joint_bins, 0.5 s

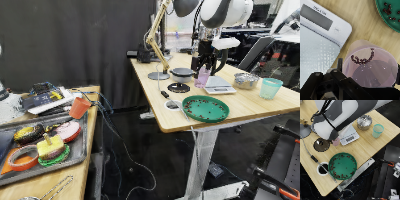R joints 1 16 -12 -128 7 145 -8, 543 -108 91, 2 0 -100, 16 99 0, 75. Camera 215 527 341, 65 -58 -49, -67 -74 -1

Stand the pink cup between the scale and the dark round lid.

127 128 128 128 130 127 128 98
